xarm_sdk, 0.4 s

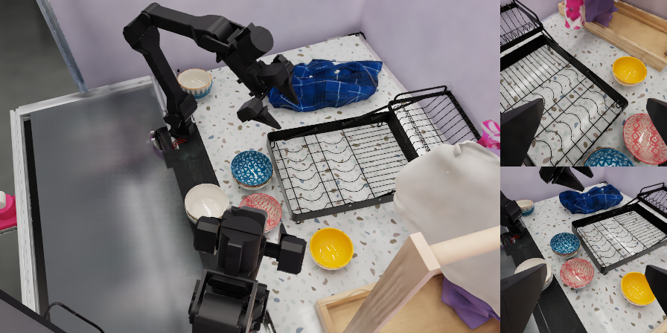R 43 -241 363, 49 71 -51, 82 -57 1, 83. L 220 37 303, 49 -60 -63, -78 -63 0, 86. Camera -89 -564 1065, 19 53 -83, 94 -34 0
right.set_servo_cartesian([43.1, -240.9, 362.5, 179.2, -59.5, 56.2])
right.set_gripper_position(821)
left.set_servo_cartesian([220.2, 37.2, 303.4, -179.8, -50.9, -51.1])
left.set_gripper_position(850)

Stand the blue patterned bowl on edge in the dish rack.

right.set_servo_cartesian([35.9, -253.5, 357.2, 178.8, -59.4, 55.8])
right.set_gripper_position(822)
left.set_servo_cartesian([219.0, 38.2, 305.3, -179.6, -51.1, -51.7])
